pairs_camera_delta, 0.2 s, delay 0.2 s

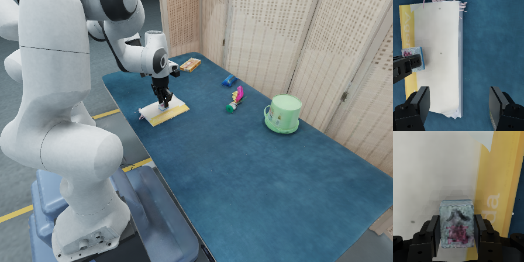R -160 -138 1083, 0 74 68, 71 47 -52, 30. L -260 -287 1119, 32 90 29, -52 -9 85, 52. Camera 692, -1 -73 -68

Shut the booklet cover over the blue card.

R: position x=-1 y=+3 z=+14 rotation rx=+0.0 ry=+0.6 rz=+0.0 grip=-15 | L: position x=-1 y=-5 z=+2 rotation rx=+0.8 ry=-0.8 rz=-0.1
